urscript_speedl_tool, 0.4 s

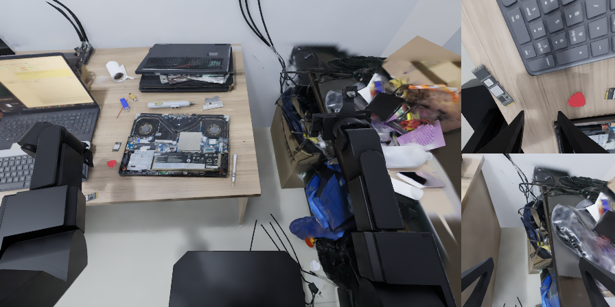R 302 473 395, 10 52 85, 99 -15 -3, 99. L -441 567 264, -1 100 -1, 22 1 98, 37. Base. Camera 630, 0 87 50, 100 0 0

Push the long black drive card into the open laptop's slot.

speedl(in_tool([0.000, 0.000, 0.000, 0.00, 0.00, 0.00]), a=5) # right
rq_move(2) # right
speedl(in_tool([0.003, -0.123, 0.017, -0.01, 0.00, -1.23]), a=5) # left
rq_move(158) # left
set_base([0.000, 0.000, 0.000])
